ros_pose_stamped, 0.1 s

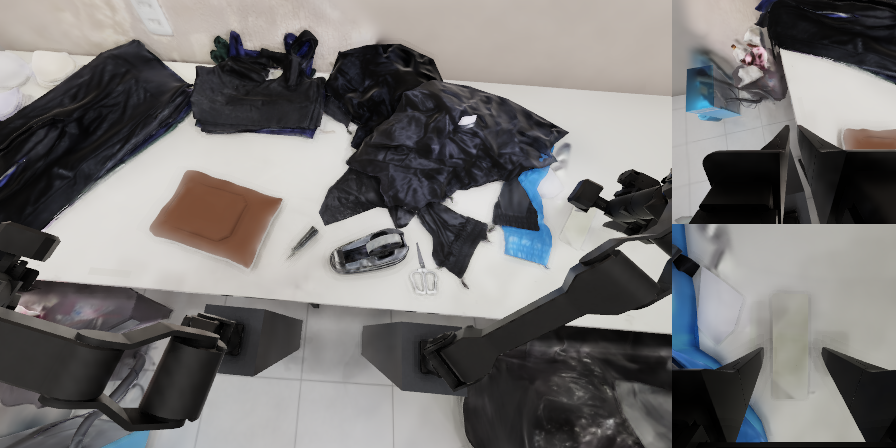R 359 -630 44, 24 -16 -96, -53 -85 1, 67. L 52 493 229, 10 49 -87, 98 -19 0, 9. Camera 39 -2 667, 36 2 -93, 9 -100 1
right_pose: {position: {x: 0.3590, y: -0.6301, z: 0.0436}, orientation: {x: 0.951, y: -0.271, z: 0.140, w: 0.047}}
right_gripper: {position: 0.0670}
left_pose: {position: {x: 0.0524, y: 0.4929, z: 0.2290}, orientation: {x: -0.746, y: -0.613, z: -0.201, w: 0.164}}
left_gripper: {position: 0.0088}

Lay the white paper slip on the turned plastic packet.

right_pose: {position: {x: 0.3592, y: -0.6300, z: 0.0366}, orientation: {x: 0.952, y: -0.269, z: 0.140, w: 0.044}}
right_gripper: {position: 0.0678}
left_pose: {position: {x: 0.0524, y: 0.4930, z: 0.2291}, orientation: {x: -0.746, y: -0.613, z: -0.201, w: 0.164}}
left_gripper: {position: 0.0090}
